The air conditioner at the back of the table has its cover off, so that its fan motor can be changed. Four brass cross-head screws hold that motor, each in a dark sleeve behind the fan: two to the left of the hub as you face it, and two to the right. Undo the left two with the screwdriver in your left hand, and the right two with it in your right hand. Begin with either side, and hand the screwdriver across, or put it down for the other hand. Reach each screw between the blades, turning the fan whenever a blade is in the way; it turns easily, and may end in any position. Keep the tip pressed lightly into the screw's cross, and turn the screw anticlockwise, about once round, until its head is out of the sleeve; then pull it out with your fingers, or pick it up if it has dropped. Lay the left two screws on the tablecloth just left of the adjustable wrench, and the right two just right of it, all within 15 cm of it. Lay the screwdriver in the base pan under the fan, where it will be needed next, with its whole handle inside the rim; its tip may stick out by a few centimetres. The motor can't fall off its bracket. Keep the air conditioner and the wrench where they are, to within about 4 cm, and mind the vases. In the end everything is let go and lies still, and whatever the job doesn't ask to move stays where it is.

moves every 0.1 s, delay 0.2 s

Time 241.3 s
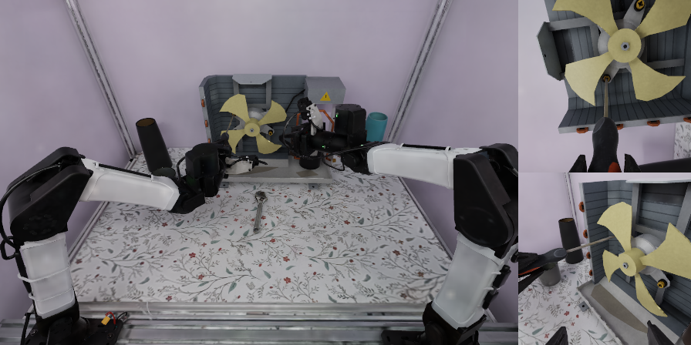C540 R522599411424517563564501576060 L476607410510503599487599499029

L498500501
L498500501
L498500501
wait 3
L498500503500501500490
L498500506500503500490
L498500506499503476490
L499499503497502453490
L498499503495502432490
L498500503495502419490
L498500503494502413490
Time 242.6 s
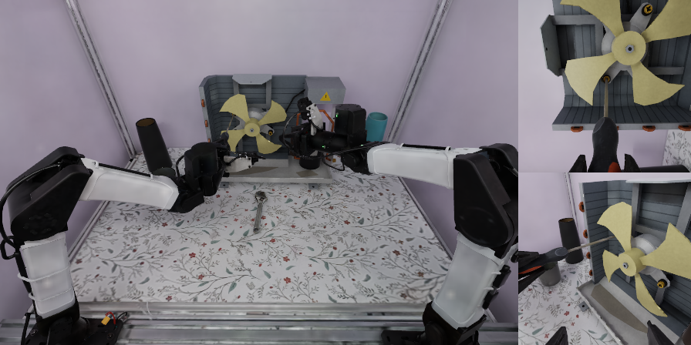C540 R522599411424517563564501576060 L475607411511502599506600497029

L498501503494502409490
L498501503494501408490
L498501503494501407490
L498501503494501406490
L498501503494501405490
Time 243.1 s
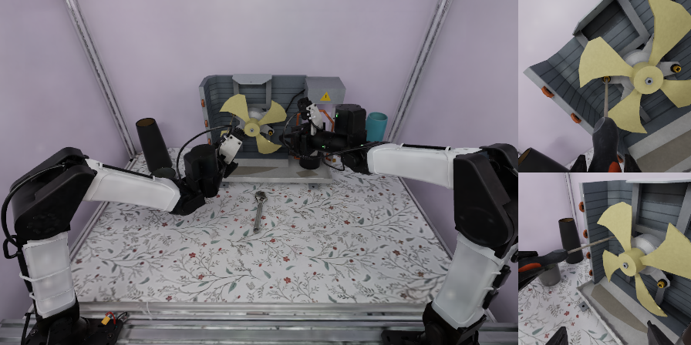C540 R522599411424517563564501576060 L475607410509499600584555493029

L499501503494501405490
L499501503494501404490
L500501503493501404490
L500500503493501403490
L500500503492501402490
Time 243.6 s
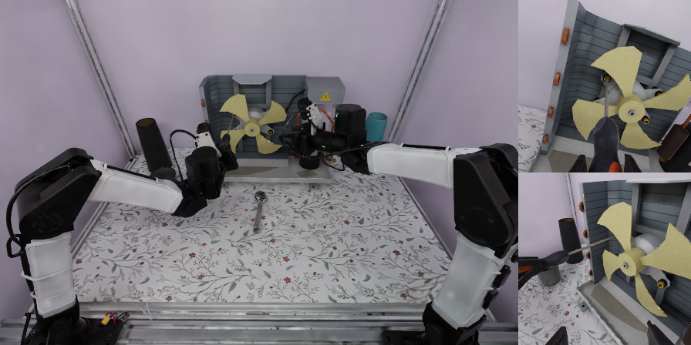C540 R522599411424517563564501576060 L475607410505497600591459494029

L501499502492501402490
L501499502492501401490
L501498503492501399490
L503498496494499422490
L506497490496498444490
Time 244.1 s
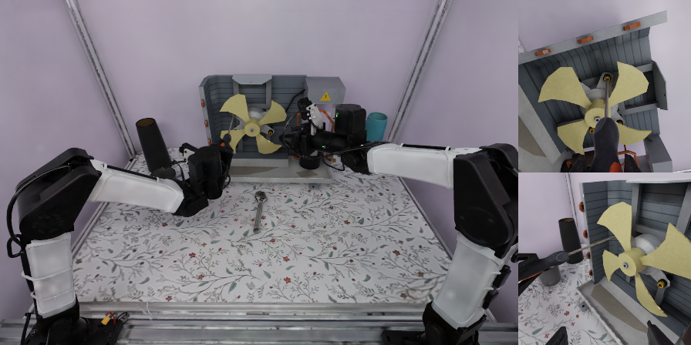C540 R522599411424517563564501576060 L475608410502500600517401499029

L505497489497497466490
L504496487498498482490
L501496485499498490490
L501496482499498495490
L500496480499498497490
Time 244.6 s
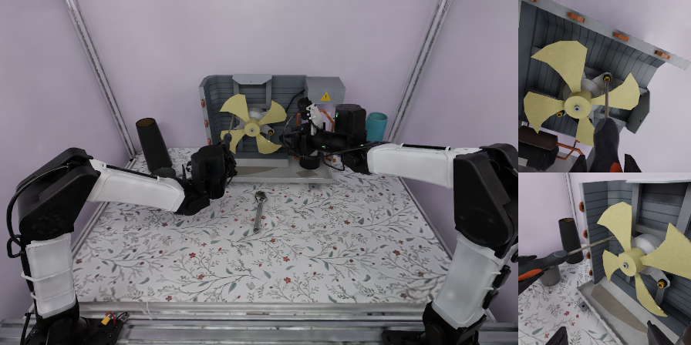C540 R522599411424517563564501576060 L475608409501502600463407502029

L499496479
L499496481
L499495480
L500495480
L501496480
